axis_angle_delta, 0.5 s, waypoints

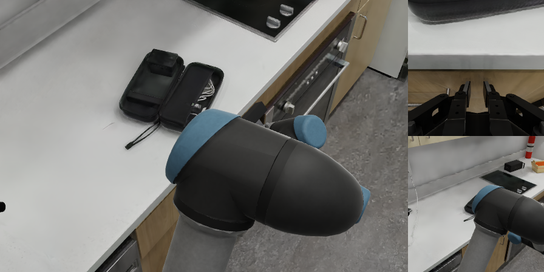R 683 -44 -62, 44 55 -71, 78 -62 1, 20. Camera -118 38 952, 64 -1 -77, -2 -100 0

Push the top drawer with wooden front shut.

position: 0.2 0.6 -0.4; rotation: -0.08 0.98 0.16 0.9; gripper: 2.0
